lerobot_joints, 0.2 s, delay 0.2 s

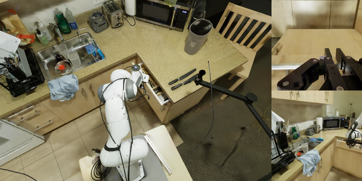R joints -10 54 -19 -103 24 158 40, 547 -342 -98, 2 -14 -99, 99 13 0, 15. Camera -143 -4 1306, 42 -18 -89, -39 -92 0
{"j1.pos": -10.4, "j2.pos": 54.2, "j3.pos": -19.0, "j4.pos": -103.5, "j5.pos": 24.2, "j6.pos": 158.3, "j7.pos": 40.3, "grip.pos": 18}

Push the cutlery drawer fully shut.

{"j1.pos": -5.1, "j2.pos": 62.7, "j3.pos": -28.8, "j4.pos": -98.2, "j5.pos": 21.4, "j6.pos": 166.8, "j7.pos": 46.2, "grip.pos": 18}
